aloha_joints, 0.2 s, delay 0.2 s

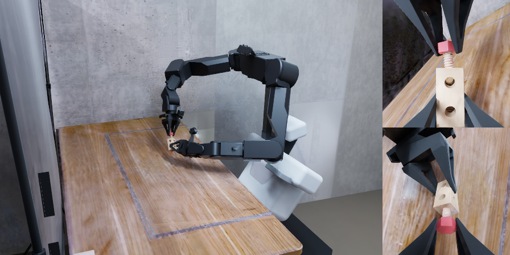R joints -78 24 96 -81 -51 34 37, 484 3 124, 17 46 -87, 95 17 27, 24. L joints 20 -24 -36 83 -8 -20 13, 487 53 75, 62 -78 -8, -67 -47 -58, 29. Camera 978 1694 798, -31 -89 -34, -94 33 0
[0.353, -0.415, -0.622, 1.446, -0.144, -0.349, 0.227, 0.29, -1.353, 0.413, 1.677, -1.408, -0.893, 0.595, 0.652, 0.24]

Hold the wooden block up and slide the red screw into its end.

[0.355, -0.415, -0.621, 1.456, -0.142, -0.351, 0.220, 0.00, -1.336, 0.412, 1.677, -1.425, -0.868, 0.550, 0.647, 0.00]
